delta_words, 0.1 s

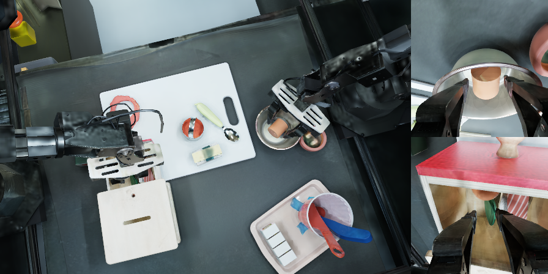R -173 707 66, -17 97 -18, 94 21 25, 23. L 195 741 195, -19 96 -19, 71 0 -70, 44. Camera 769, 1 97 22, 100 -1 0

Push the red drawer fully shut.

R right 4 up 36 away 5 tipaway 0 open 1 L right 7 up 34 away 7 tipaway 0 open 1
